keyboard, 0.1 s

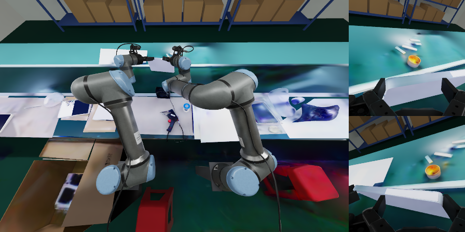R -51 603 824, -39 48 79, 90 40 20, 88. L -221 611 856, 54 44 72, 84 -29 -46, 88. Camera 771, -1 91 42, 100 1 0

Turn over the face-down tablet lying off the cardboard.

R> a1 f3 s8 i3 l1 L> a1 f3 s8 i3
